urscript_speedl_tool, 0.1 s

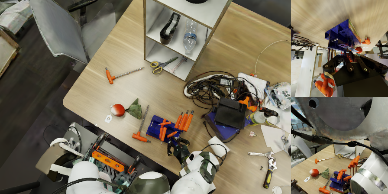R 150 1238 94, -40 54 74, -87 1 -49, 13. Camera 1345, 1 97 26, 100 -1 0

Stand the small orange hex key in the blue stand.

speedl(in_tool([0.004, 0.000, -0.002, -0.03, -0.08, -0.03]), a=5)
rq_move(254)
